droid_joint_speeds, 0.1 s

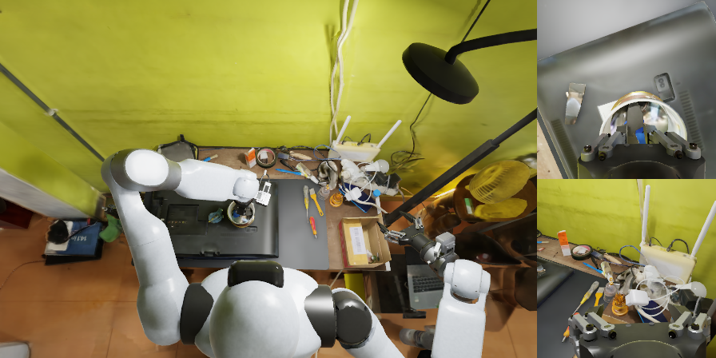R joints -131 49 110 123 51 -36 -56, 301 -435 277, 75 33 -58, 41 -91 2, 90. L joints -62 -76 112 -111 -66 38 29, 375 76 97, 2 7 -100, -96 29 0, 23. Camera 8 -16 1235, 41 -1 -91, 1 -100 1

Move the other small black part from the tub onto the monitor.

[0.00, 0.00, 0.00, 0.00, 0.00, 0.00, 0.00, 0.00, 0.00, 0.00, 0.00, 0.01, 0.01, -0.01, 0.01, 0.87]
